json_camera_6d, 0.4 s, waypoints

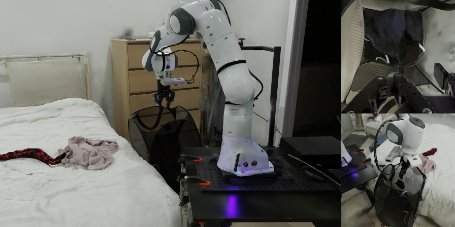R -37 -30 1659, 1 97 24, -84 14 -52, 47. Camera 712, 0 -96 -27
{"arm": {"position": [-0.037, -0.030, 1.659], "rotation": [0.539, 0.195, -0.820, -0.842, 0.140, -0.520], "gripper": 0.047}}

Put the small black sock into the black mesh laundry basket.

{"arm": {"position": [-0.036, -0.064, 1.650], "rotation": [0.538, 0.187, -0.822, -0.843, 0.143, -0.519], "gripper": 0.088}}
